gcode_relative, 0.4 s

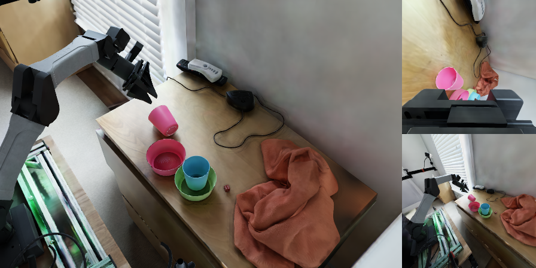R 516 151 136, 59 -55 -60, 49 -35 80, 30. Camera 236 -585 881, 34 55 -76, 85 -53 0

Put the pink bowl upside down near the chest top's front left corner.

G91 G1 X-30.3 Y-60.4 Z-12.7 A16.2 B13.6 C-3.7 S31.8
